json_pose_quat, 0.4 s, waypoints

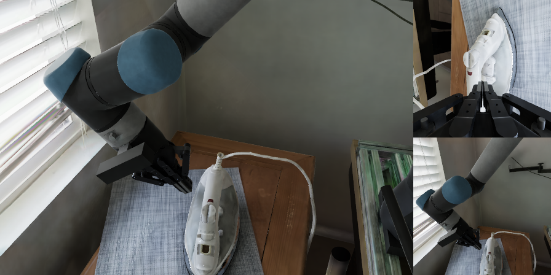R 425 31 166, -49 -23 -84, 83 15 -53, 2. Camera 245 485 621, 23 -78 -58, -96 -28 0
{"arm": {"position": [0.425, 0.031, 0.166], "rotation": [0.125, -0.599, -0.748, 0.256], "gripper": 0.002}}

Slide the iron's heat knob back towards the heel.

{"arm": {"position": [0.433, 0.049, 0.212], "rotation": [0.081, -0.592, -0.754, 0.271], "gripper": 0.067}}
